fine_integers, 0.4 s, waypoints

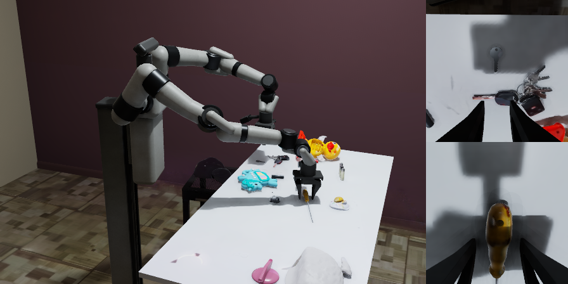R 659 -114 12, 0 -1 -100, 99 15 0, 44. L 482 214 97, 0 0 -100, 22 97 0, 25. Base. Camera 594 -1749 807, -16 93 -34, 99 17 0
65898,-11364,1202,20479,23772,-144,4358,48226,21395,9659,3532,31198,11,2475,0,0,0

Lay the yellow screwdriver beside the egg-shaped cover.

65072,-10582,2952,20564,23645,-129,4406,48237,21462,9653,3654,31219,24,2622,-1,0,-5
